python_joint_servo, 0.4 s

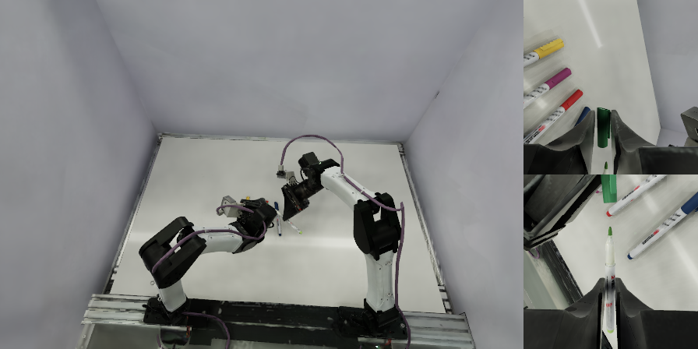R joints 27 124 98 -58 -44 -14, 316 -32 94, -23 68 -70, 56 -50 -66, 9. L joints -47 101 46 17 -51 -98, 368 62 90, 90 15 -42, 44 -32 84, 13. Camera -118 25 978, 57 4 -82, 5 -100 -1
right.servo_j([0.471, 2.161, 1.705, -1.012, -0.777, -0.239])
right.gripper.move(0.009)
left.servo_j([-0.820, 1.769, 0.811, 0.290, -0.885, -1.710])
left.gripper.move(0.013)

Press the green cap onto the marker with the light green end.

right.gripper.move(0.000)
left.servo_j([-0.823, 1.767, 0.825, 0.279, -0.885, -1.712])
left.gripper.move(0.000)
